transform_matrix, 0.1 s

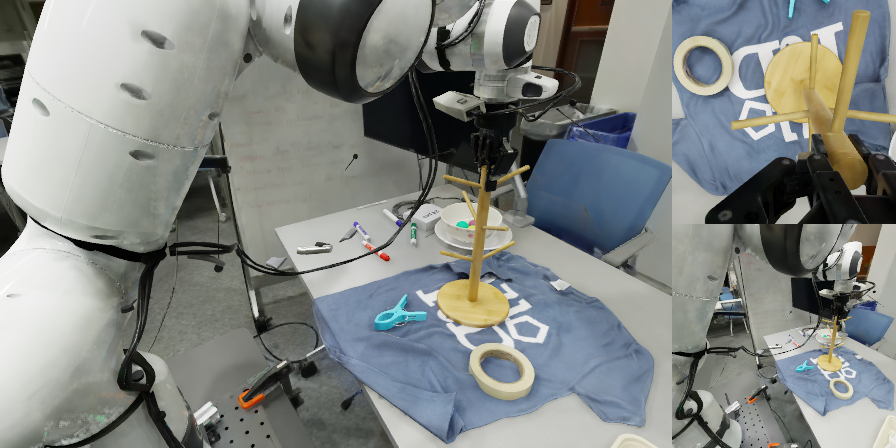R 690 87 318, 0 0 -100, 43 90 0, 24. Camera 87 -339 619, 44 76 -48, 84 -53 -7
matrix: -0.904 0.427 -0.002 0.690 0.427 0.904 -0.001 0.087 0.001 -0.002 -1.000 0.318; gripper: 0.024

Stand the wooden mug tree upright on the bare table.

matrix: -0.904 0.428 0.000 0.689 0.428 0.904 -0.002 0.087 -0.001 -0.002 -1.000 0.321; gripper: 0.000
